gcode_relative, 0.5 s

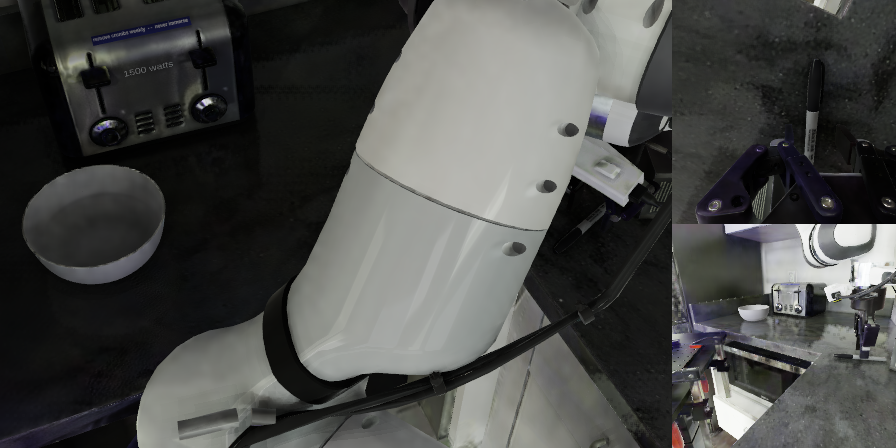R 623 -66 27, 3 -1 -100, 34 94 0, 47. Camera -216 -111 863, 60 29 -74, 43 -90 0

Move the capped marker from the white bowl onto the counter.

G91 G1 X-30.3 Y1.6 Z55.1 A-0.2 B-0.1 C0.1 S87.6
